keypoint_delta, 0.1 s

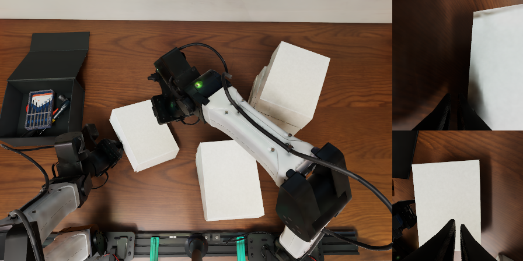R -70 639 268, -47 87 13, 82 38 42, 3. L -198 757 210, 38 70 61, 65 -67 36, 5. Camera 790, 3 94 33, 100 -3 0

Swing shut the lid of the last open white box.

R497503501505502500497498496 L497510490501506492507500495
